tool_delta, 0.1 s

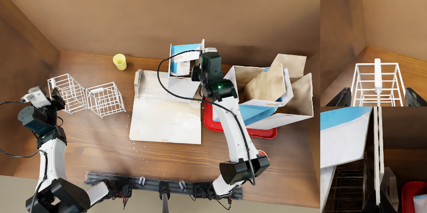R 182 622 391, 5 66 75, 100 0 -7, 2. L -488 642 281, -33 23 92, 94 0 34, 54. Camera 924, 0 95 32, 100 0 0

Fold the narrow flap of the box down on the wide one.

R473505513497491496539 L500500500500500500501
